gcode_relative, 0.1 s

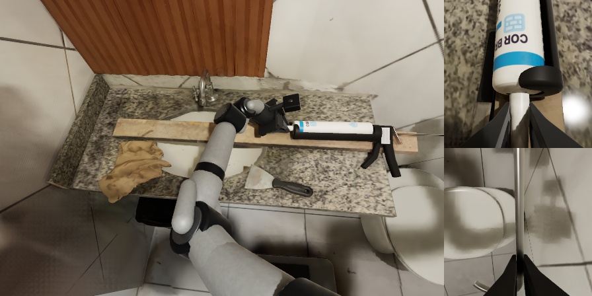R 558 -391 52, 17 0 -99, 99 -1 17, 6. L 576 128 47, -1 -74 -68, -100 1 0, 16. Base. Camera 189 262 671, 44 9 -89, 6 -100 -7

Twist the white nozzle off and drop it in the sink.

T1 G91 G1 X0.3 Y0.8 Z1.0 A0.0 B0.0 C0.0 S0.0
T2 G91 G1 X7.4 Y0.3 Z3.3 A0.0 B0.0 C0.0 S0.0
